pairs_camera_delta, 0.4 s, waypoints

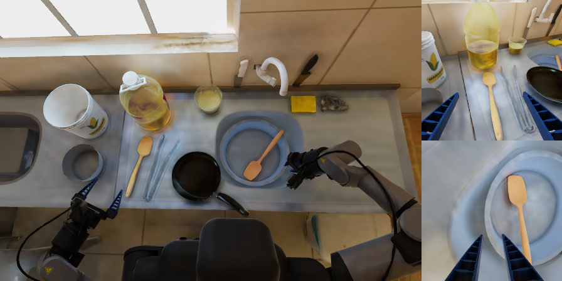R 324 110 1038, -25 24 94, -75 -66 -3, 30. L -369 168 906, 40 -78 49, 92 36 -17, 101. Camera 1054, -7 -29 -95

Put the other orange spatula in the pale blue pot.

R: position x=+8 y=-7 z=-27 rotation rx=+0.1 ry=+0.1 rz=+0.0 grip=+1
